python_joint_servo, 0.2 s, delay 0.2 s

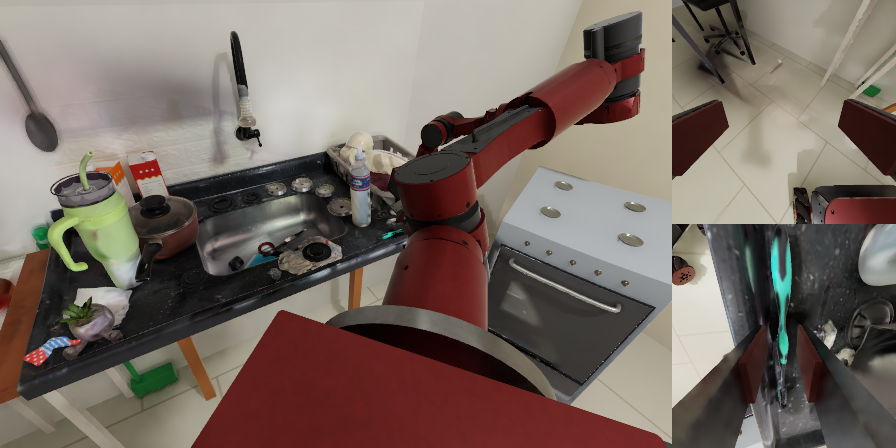R joints -22 -36 -3 -102 96 58 -74, 131 -828 50, 13 -11 -98, 74 -64 17, 23. L joints -66 -89 106 -128 18 56 -16, 470 417 -130, 76 -1 -65, 0 -100 2, 92. Torso joints 570. Base. Head -69 37. Camera 52 -54 606, 28 -75 -60, -93 -36 1
right.servo_j([-0.380, -0.632, -0.051, -1.784, 1.672, 1.006, -1.289])
right.gripper.move(0.023)
left.servo_j([-1.152, -1.560, 1.859, -2.229, 0.315, 0.984, -0.286])
left.gripper.move(0.092)
torso.move(0.570)
base.move(0.000, 0.000, 0.000)
head.move(-1.200, 0.650)

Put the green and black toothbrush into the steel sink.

right.servo_j([-0.380, -0.621, -0.071, -1.778, 1.664, 0.990, -1.284])
right.gripper.move(0.022)
base.move(0.000, 0.000, -0.001)
